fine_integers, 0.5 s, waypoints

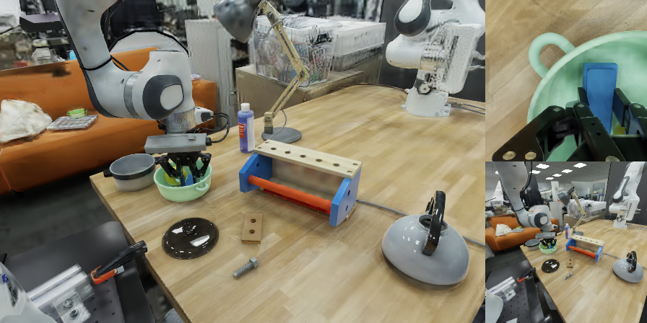R 383 314 20, 1 0 -100, -84 54 -1, 31. Camera 175 -340 446, 44 76 -48, 85 -52 -5
38337,31370,2015,-15039,27497,-62,3060

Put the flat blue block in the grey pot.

38267,31337,9167,-15190,27537,-31,4
